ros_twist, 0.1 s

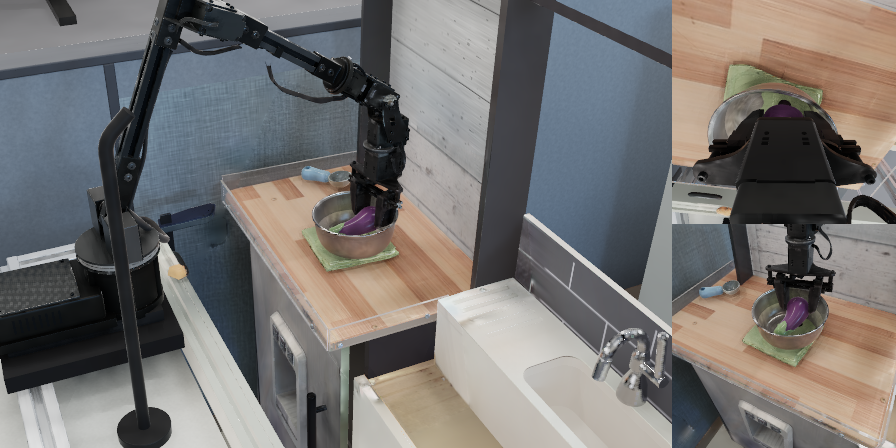R 340 22 57, -8 -4 -100, 25 -97 2, 35. Camera -107 -870 658, 34 78 -53, 92 -40 1

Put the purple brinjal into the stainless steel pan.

twist: {linear: {x: -0.001, y: 0.003, z: -0.026}, angular: {x: -0.03, y: 0.00, z: -0.03}}
gripper: {position: 0.000}
